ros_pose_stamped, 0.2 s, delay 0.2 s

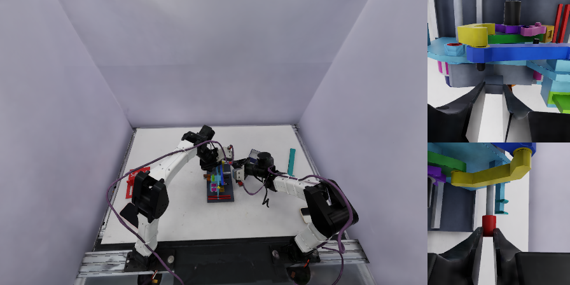R 391 -77 122, 40 85 -34, 61 3 79, 14. L 361 38 144, 0 -48 -88, -100 0 0, 22. Camera -55 41 878, 62 -2 -79, -4 -100 0
right_pose: {position: {x: 0.3913, y: -0.0767, z: 0.1221}, orientation: {x: -0.398, y: -0.717, z: -0.572, w: 0.039}}
right_gripper: {position: 0.0138}
left_pose: {position: {x: 0.3607, y: 0.0376, z: 0.1440}, orientation: {x: 0.686, y: -0.684, z: 0.174, w: 0.176}}
left_gripper: {position: 0.0216}

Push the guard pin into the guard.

right_pose: {position: {x: 0.3934, y: -0.0765, z: 0.1255}, orientation: {x: -0.397, y: -0.715, z: -0.575, w: 0.036}}
right_gripper: {position: 0.0000}
left_pose: {position: {x: 0.3606, y: 0.0377, z: 0.1439}, orientation: {x: 0.687, y: -0.684, z: 0.173, w: 0.176}}
left_gripper: {position: 0.0100}
